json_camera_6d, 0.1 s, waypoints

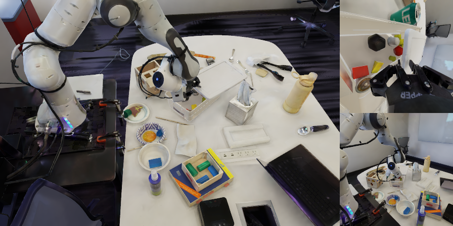R 149 -134 1345, 58 4 81, 53 -77 -35, 35. Camera 1087, 0 -63 -78
{"arm": {"position": [0.149, -0.134, 1.345], "rotation": [-0.617, -0.635, 0.465, 0.534, -0.772, -0.346], "gripper": 0.035}}

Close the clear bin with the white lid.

{"arm": {"position": [0.148, -0.135, 1.346], "rotation": [-0.611, -0.644, 0.460, 0.544, -0.764, -0.347], "gripper": 0.000}}
